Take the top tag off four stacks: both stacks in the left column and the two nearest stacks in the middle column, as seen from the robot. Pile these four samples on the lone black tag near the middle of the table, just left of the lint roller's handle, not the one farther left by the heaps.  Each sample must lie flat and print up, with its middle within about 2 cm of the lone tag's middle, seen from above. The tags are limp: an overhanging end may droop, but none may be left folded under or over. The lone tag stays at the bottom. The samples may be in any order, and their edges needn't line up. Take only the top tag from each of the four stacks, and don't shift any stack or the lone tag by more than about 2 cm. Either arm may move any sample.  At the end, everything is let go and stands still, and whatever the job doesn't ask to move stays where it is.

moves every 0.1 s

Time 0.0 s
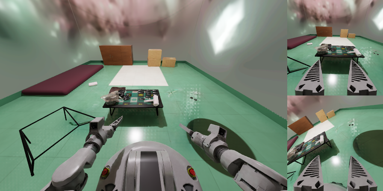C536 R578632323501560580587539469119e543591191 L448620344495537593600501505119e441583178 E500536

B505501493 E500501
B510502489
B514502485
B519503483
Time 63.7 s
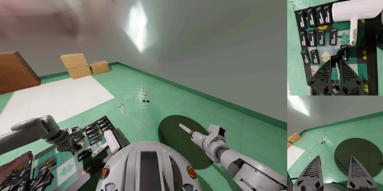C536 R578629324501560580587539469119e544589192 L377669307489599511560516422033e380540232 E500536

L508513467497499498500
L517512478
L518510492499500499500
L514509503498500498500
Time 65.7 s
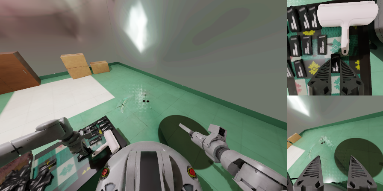C536 R578629324501560580587539469119e544589192 L392679308495600505560507421033e381549239 E500536

L498501500
L498501500
L498501500
hold
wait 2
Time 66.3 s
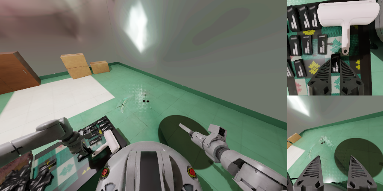C536 R578629324501560580587539469119e544589192 L392679308495600505561507421033e381549239 E500536

hold
hold
L500500500500500500515
L500500500500500500515
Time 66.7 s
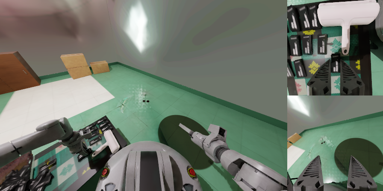C536 R578629324501560580587539469119e544589192 L392679308495600505561507421041e381549239 E500536

L500500500500500500511
hold
hold
hold
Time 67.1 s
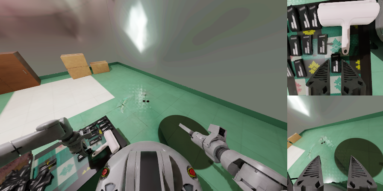C536 R578629324501560580587539469119e544589192 L392679308495600505561507421047e381549239 E500536

hold
L500498500
L500496500
L497480497
L495466494501500501500
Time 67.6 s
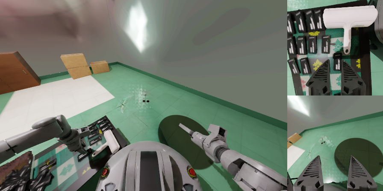C536 R578629324501560580587539469119e544589192 L390674310494600507561509421047e381547238 E500536

L490467485501500502500
L486472479501501503500
L492488481
L503502485
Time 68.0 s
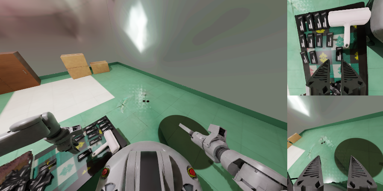C536 R578629324501560580587539469119e544589192 L384662306490599510561514422047e380542229 E500536

L505503495
L504501498
L504501498
L504501499
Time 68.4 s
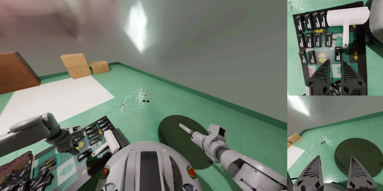C536 R578629324501560580587539469119e544589192 L385662305490599509561514422047e380542229 E500536

L503500500
L502500500
hold
hold
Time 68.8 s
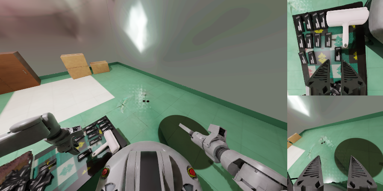C536 R578629324501560580587539469119e544589192 L385662305490599509560513421047e380542229 E500536

hold
hold
hold
hold
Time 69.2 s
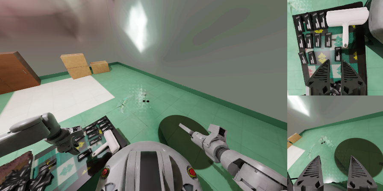C536 R578629324501560580587539469119e544589192 L385662305490599509560513421047e380542229 E500536

hold
hold
hold
hold
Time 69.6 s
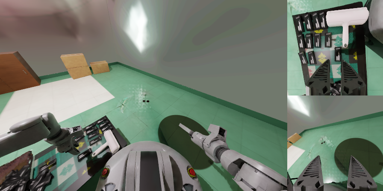C536 R578629324501560580587539469119e544589192 L385662305490599509560513421047e380542229 E500536

done
